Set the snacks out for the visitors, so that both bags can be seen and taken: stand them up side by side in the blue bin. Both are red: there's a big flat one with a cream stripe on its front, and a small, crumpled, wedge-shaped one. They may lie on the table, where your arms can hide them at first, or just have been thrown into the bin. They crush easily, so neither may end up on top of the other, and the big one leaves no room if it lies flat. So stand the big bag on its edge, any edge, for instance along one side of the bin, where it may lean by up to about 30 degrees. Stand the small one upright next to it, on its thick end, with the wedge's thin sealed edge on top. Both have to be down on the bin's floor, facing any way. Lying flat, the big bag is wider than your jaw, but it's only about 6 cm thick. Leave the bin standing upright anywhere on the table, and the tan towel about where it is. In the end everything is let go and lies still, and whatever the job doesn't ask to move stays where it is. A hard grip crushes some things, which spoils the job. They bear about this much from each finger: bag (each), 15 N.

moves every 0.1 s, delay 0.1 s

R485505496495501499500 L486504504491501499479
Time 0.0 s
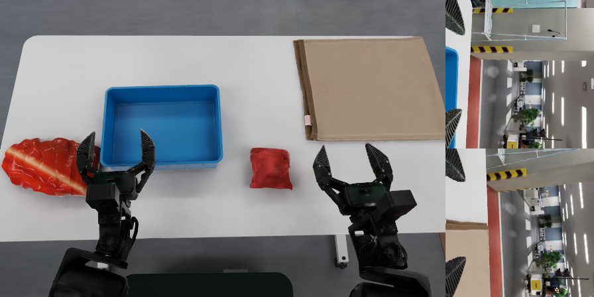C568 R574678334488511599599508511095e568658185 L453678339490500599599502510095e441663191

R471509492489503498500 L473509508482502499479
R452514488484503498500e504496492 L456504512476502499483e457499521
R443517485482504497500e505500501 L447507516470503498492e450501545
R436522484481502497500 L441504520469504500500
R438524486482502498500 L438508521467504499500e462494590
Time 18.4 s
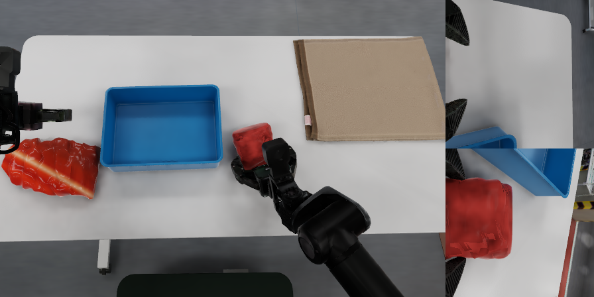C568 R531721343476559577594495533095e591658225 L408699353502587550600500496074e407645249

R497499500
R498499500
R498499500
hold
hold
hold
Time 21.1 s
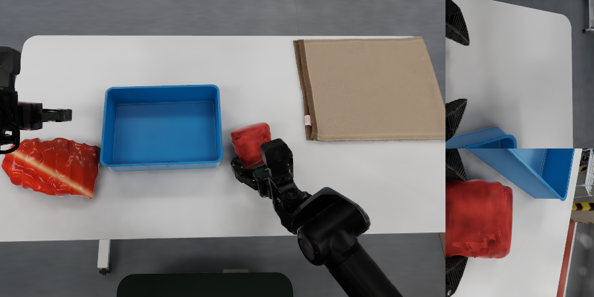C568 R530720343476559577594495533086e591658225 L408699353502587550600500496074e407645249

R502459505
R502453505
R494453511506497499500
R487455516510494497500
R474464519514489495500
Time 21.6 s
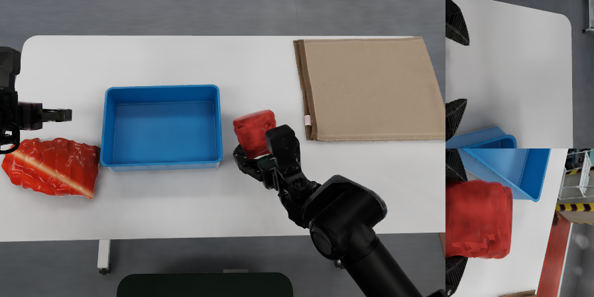C568 R530702344475557578593492535086e595655227 L408699353502587550600500496074e407645249

R465470523518484493500
R460476519518482491500
R461477516517482490500
R460477511517482490500
R461478509517482489500e496494522
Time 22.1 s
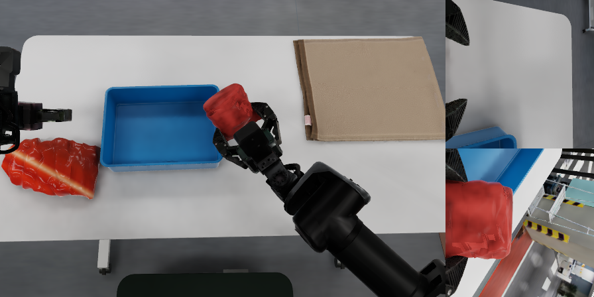C568 R513690354459538583576465554086e596652238 L408699353502587550600500496074e407645249

R461483505515482488500
R462483504514483487500
R462484501514482486500
R463485500514482486500
R466489498513483484500
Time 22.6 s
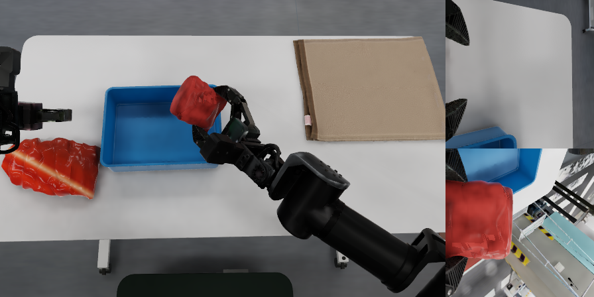C568 R494684355442531575544434561086e595648249 L408699353502587550600500496074e407645249

R468490497513484484500
R469491496513484484500
R471495495513485482500
R473496495513486482500
R475497495512486482500
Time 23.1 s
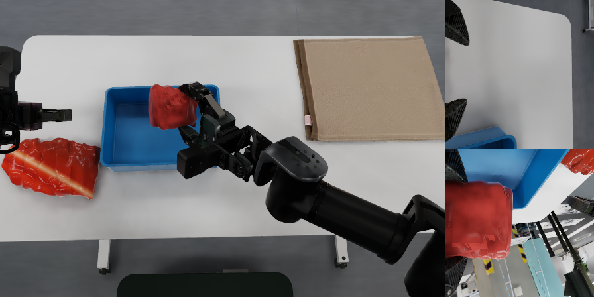C568 R482683354434536566506415552086e592642260 L408699353502587550600500496074e407645249

R479499497512487480500
R480499498513487480500
R482500498513488480500e486489517
R485501499513490480500e485489516
R487499500513491480500
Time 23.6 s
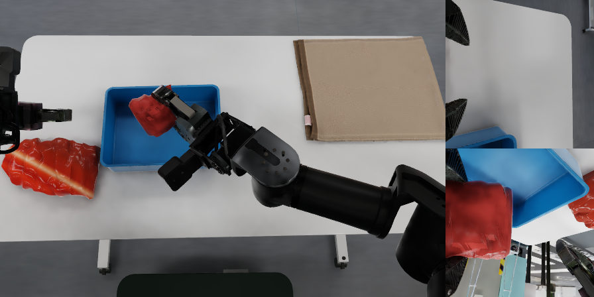C568 R473685353436548560462413530086e587635270 L408699353502587550600500496074e407645249

R489497502513491479500
R492494505514492479500
R492493505515493479500
R494494506515494479500
R496494508515495479500
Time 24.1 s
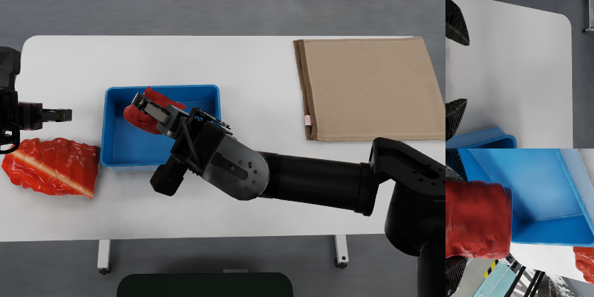C568 R469686354451558565424435502086e578627280 L408699353502587550600500496074e407645249

R498494510515496480500
R498494510516496480500
R499494511516497479500
R500495512517498479500e477496504
R500494513518499481500e477501501
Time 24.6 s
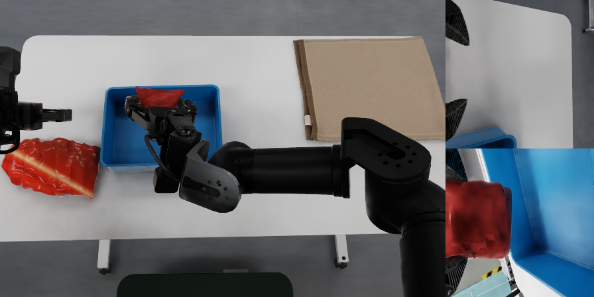C568 R471685360468555577407467485086e568620285 L408699353502587550600500496074e407645249

R502498512517500481500
R500499509513499485500
R499497508510499489500
R500497505505500494500
R498498500e500504498
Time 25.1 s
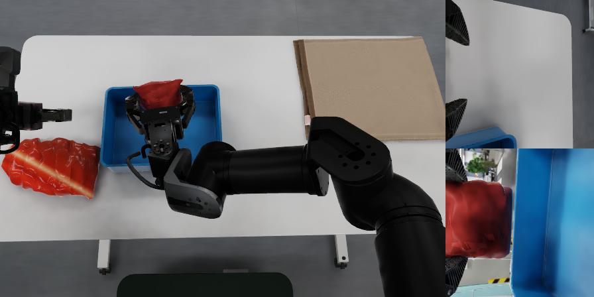C568 R472683366483540590402502481086e558620286 L408699353502587550600500496074e407645249

R498497500e502504498
hold
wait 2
R499498500
hold
hold
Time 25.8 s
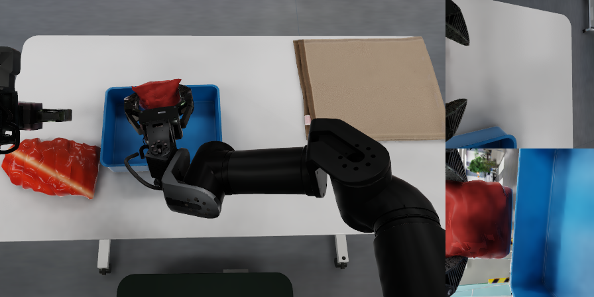C568 R472683366483539590402503480086e557621285 L408699353502587550600500496074e407645249

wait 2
R501508499501501500500
R503517499501502500500
R501530497
R499534497
R500536497e489527483
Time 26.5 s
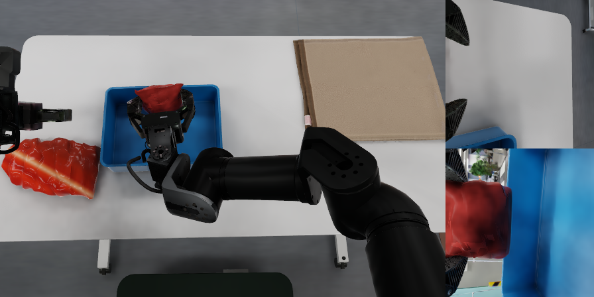C568 R473689366485538591402503482086e555626283 L408699353502587550600500496074e407645249

R500536497e488528481
R501531497
R500522497
R499511499
R499505498
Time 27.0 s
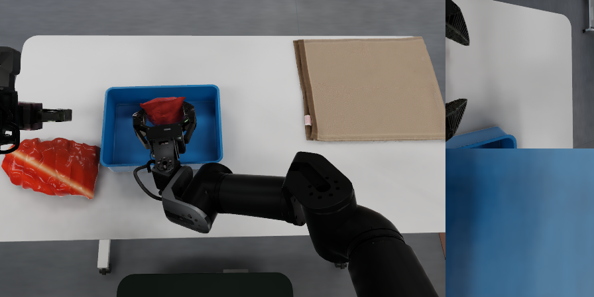C568 R473703366485538591402504482086e550635277 L408699353502587550600500496074e407645249

R498501498
R497500498
R497500498
R498501498
R499501499
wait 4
R500502500500501500500
R499504500
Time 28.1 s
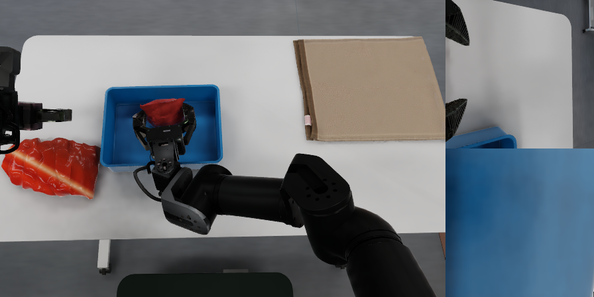C568 R473704366485539591402503482086e550635276 L408699353502587550600500496074e407645249

R500506499
R502507499
R501506500499501499500
R501507500
R502509500498502501500
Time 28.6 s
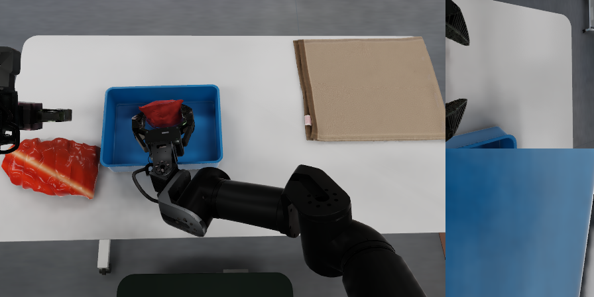C568 R472705366485538591402505482086e549639272 L408699353502587550600500496074e407645249

R500500500500500500500
R500500500
hold
R502501501
hold
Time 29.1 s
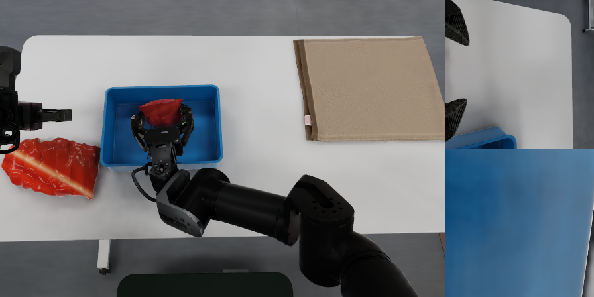C568 R471705366485537592402505482086e549643269 L408699353502587550600500496074e407645249

hold
R501501500500500500514
R501501500500500500510
R501501500500500500508
hold
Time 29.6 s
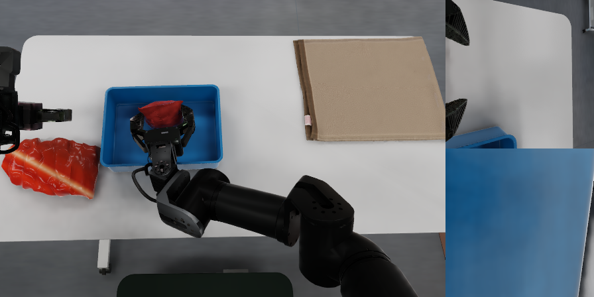C568 R471706366485538591402505482092e549643269 L408699353502587550600500496074e407645249

hold
hold
hold
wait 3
R501498496
R501497492
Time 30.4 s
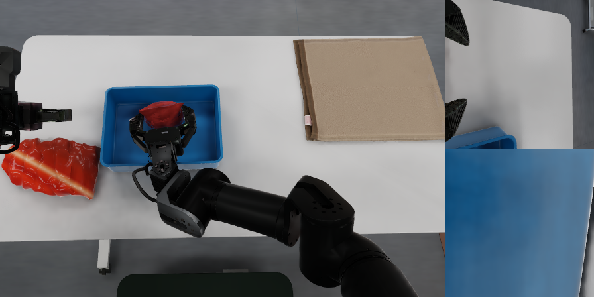C568 R472705366485537592402504482095e549643269 L408699353502587550600500496074e407645249

R501496486
R501495482
R502492475
R502488469
R502481468
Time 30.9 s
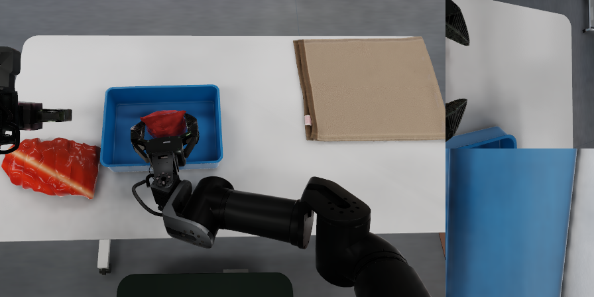C568 R474703359486537592402505483095e555643269 L408699353502587550600500496074e407645249

R502475469
R500471478
R498471484e514497501
R499482493e508500499
R499494498
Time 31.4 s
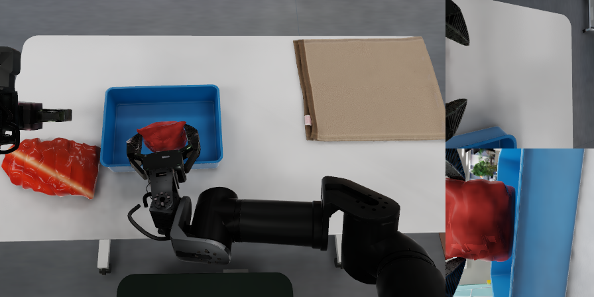C568 R475690346485537592402505482095e566642271 L408699353502587550600500496074e407645249

hold
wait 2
R502502504
R504504508
R509507514
R510508518
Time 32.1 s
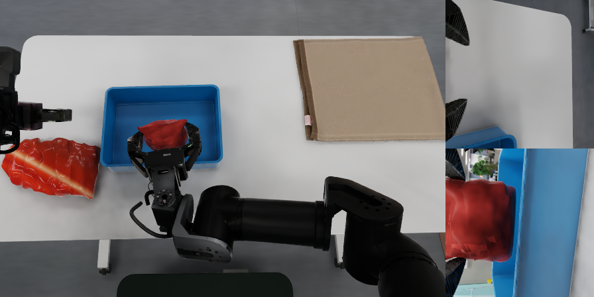C568 R476691348485537591402504482095e567642270 L408699353502587550600500496074e407645249

R512508520
R511507520
R509508520
R507508520
R501509520
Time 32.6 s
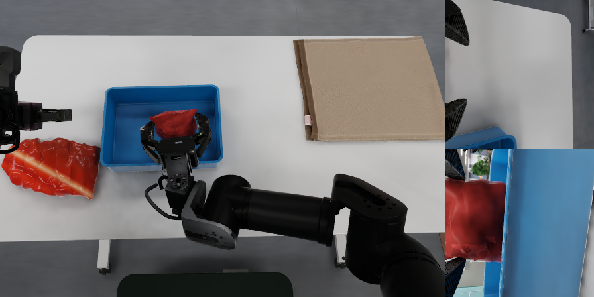C568 R481695356485538591402505482095e567642271 L408699353502587550600500496074e407645249

R496508519
R497505512
R498504509
R497504509
R497503509
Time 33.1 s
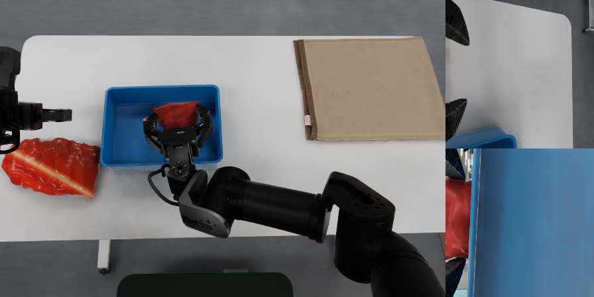C568 R481700364485538591402505482095e563642271 L408699353502587550600500496074e407645249

R498503508
R497502506
R497502505
R497502506
R498503506
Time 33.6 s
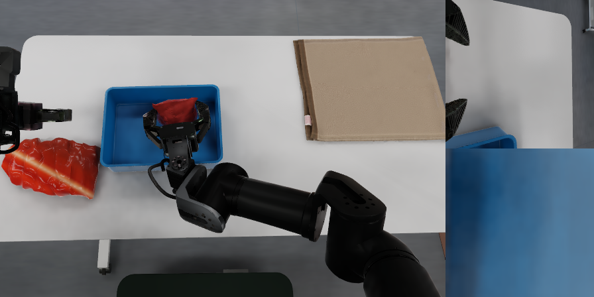C568 R480702368485538591402505482095e559642271 L408699353502587550600500496074e407645249

R498501504
R498500501
R498499500
R498499500
R498499499
R498499500
hold
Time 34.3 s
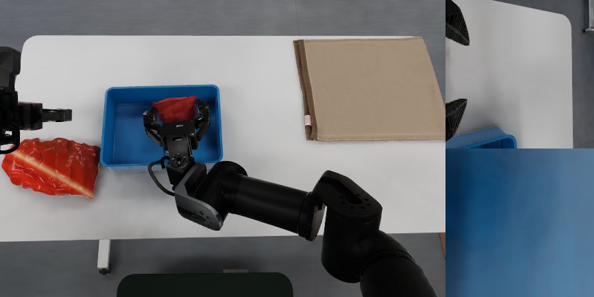C568 R480702369485538592402505482095e558642271 L408699353502587550600500496074e407645249

hold
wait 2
R500503500
R501505501
R501507499
R501507498
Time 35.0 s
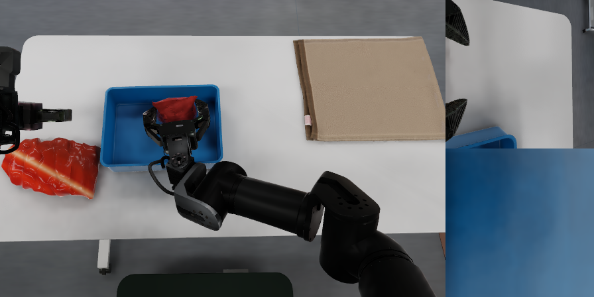C568 R480703369485537592402504482095e557642271 L408699353502587550600500496074e407645249

R500507496
R500506495
R501507494
R501507494
R501507494
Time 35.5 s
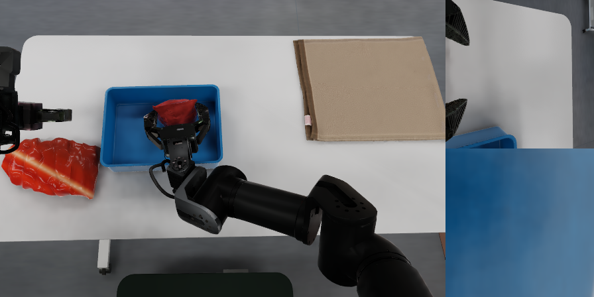C568 R480705368485537592402504482095e557643270 L408699353502587550600500496074e407645249

R502507495
R502505496
R501503498
R501502499
R501502499
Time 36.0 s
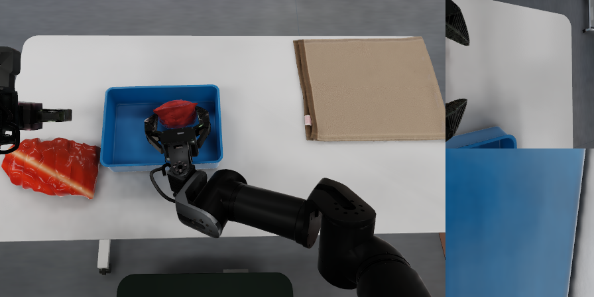C568 R480707366485537592402504482095e557644269 L408699353502587550600500496074e407645249

R501502499
R501502499
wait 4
R501500497
R501500495
R501500491
R502500489
R502499487
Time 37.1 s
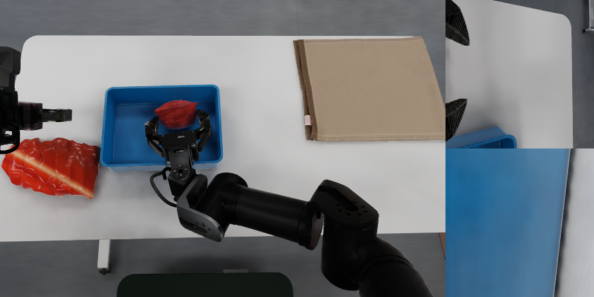C568 R481707364485537592402505482095e559645268 L408699353502587550600500496074e407645249

R502498486
R501492483
R502487481
R501481481
R502478482
